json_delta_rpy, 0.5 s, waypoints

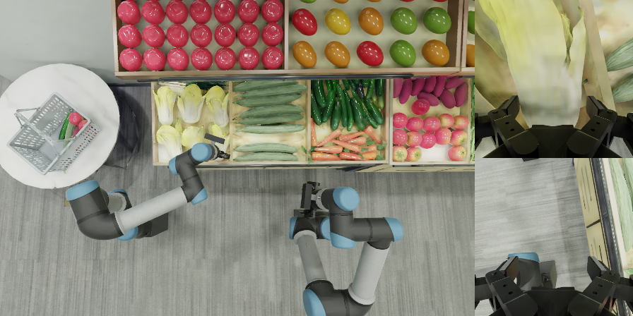R 147 -323 489, -3 26 -96, 98 -16 -8, 85. L 386 49 271, 15 -17 -97, -34 -93 11, 85. Camera 162 -51 1651, 14 0 -99, 0 -100 0

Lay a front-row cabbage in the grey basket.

{"right": {"position": {"x": 0.1, "y": 0.1, "z": -0.1}}, "left": {"position": {"x": 0.5, "y": 0.4, "z": -4.3}, "rotation": {"roll": 0.3, "pitch": 0.1, "yaw": 0.0}}}
